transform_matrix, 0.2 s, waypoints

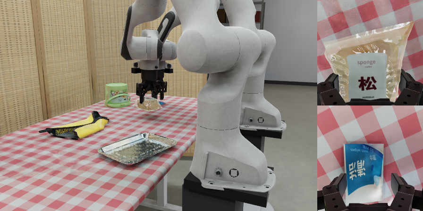R 524 -444 52, -1 2 -100, -92 39 1, 61. L 457 -216 80, 4 0 -100, -34 -94 -1, 73. Camera -181 968 385, 43 -87 -24, -90 -44 -1
right matrix: -0.391 -0.920 -0.006 0.524 -0.920 0.391 0.019 -0.444 -0.015 0.013 -1.000 0.052; gripper: 0.061
left matrix: 0.939 -0.340 0.040 0.457 -0.341 -0.940 -0.002 -0.216 0.038 -0.012 -0.999 0.080; gripper: 0.073

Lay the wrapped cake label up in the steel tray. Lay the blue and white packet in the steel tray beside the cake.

right matrix: -0.383 -0.924 0.001 0.531 -0.924 0.383 0.002 -0.442 -0.002 -0.001 -1.000 0.046; gripper: 0.085
left matrix: 0.940 -0.339 0.037 0.456 -0.340 -0.941 -0.003 -0.216 0.035 -0.010 -0.999 0.080
